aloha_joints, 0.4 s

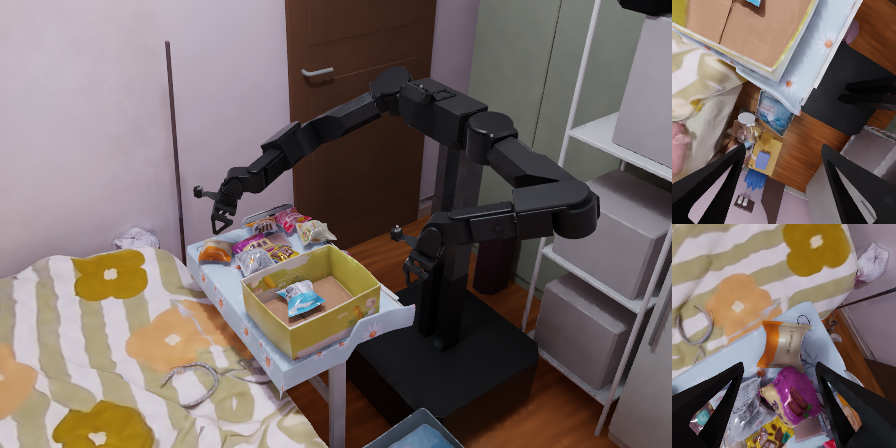R joints -59 26 61 -62 -60 -60 65, 617 -298 138, 35 -22 -91, -51 -86 1, 84. L joints 85 -76 -105 118 74 -18 -58, 313 297 197, 12 -23 -97, -88 -47 0, 86. Camera 1211 1250 1241, -46 -68 -56, -83 56 0
[1.483, -1.331, -1.829, 2.054, 1.291, -0.317, -1.008, 0.86, -1.036, 0.455, 1.060, -1.088, -1.042, -1.054, 1.135, 0.84]

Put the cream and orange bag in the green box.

[1.483, -1.331, -1.829, 2.054, 1.291, -0.317, -1.008, 0.88, -0.976, 0.375, 0.951, -0.871, -1.068, -1.023, 0.974, 0.85]
